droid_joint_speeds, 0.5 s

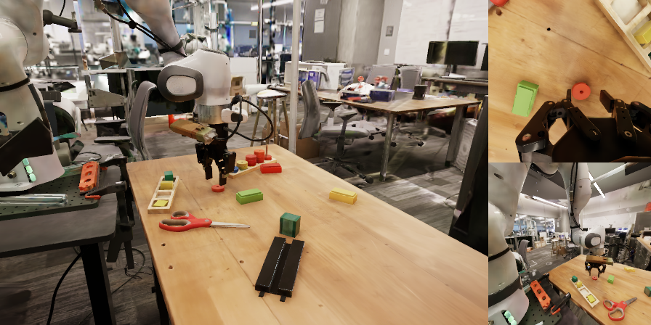R joints -15 25 4 -139 0 162 -43, 473 -82 32, -1 1 -100, -53 85 2, 50. Camera 329 -934 389, 24 91 -34, 97 -26 0

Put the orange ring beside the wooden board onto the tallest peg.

[0.00, 0.03, 0.00, 0.01, 0.00, 0.03, 0.00, 0.37]
